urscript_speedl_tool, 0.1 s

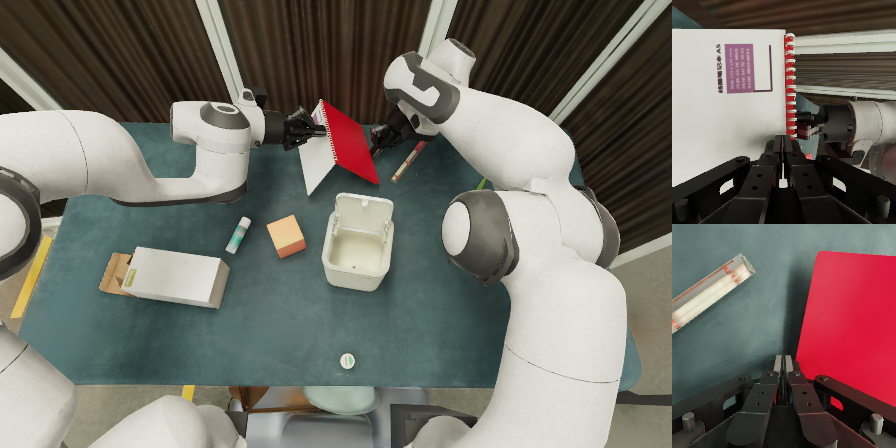R 106 833 570, -47 87 -17, -83 -50 -26, 1. L -45 719 549, 84 47 29, 43 -88 19, 2. Camera 863, 0 92 39, 100 0 0

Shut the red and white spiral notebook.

speedl(in_tool([-0.003, 0.001, 0.000, 0.00, 0.00, 0.00]), a=5) # right
rq_move(255) # right
speedl(in_tool([0.000, 0.000, 0.000, 0.03, 0.00, -0.01]), a=5) # left
rq_move(255) # left
